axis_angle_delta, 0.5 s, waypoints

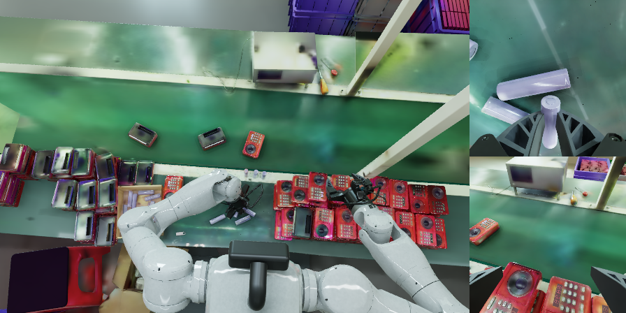R 366 -315 226, 79 21 -58, 27 -96 1, 89. L 273 22 27, -15 -31 -94, 90 -44 0, 17. Camera 29 48 1366, 33 2 -94, 7 -100 0

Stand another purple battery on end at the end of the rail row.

left position: 5.2 1.4 5.4; rotation: 0.23 -0.78 -0.58 41.3; gripper: 0.0
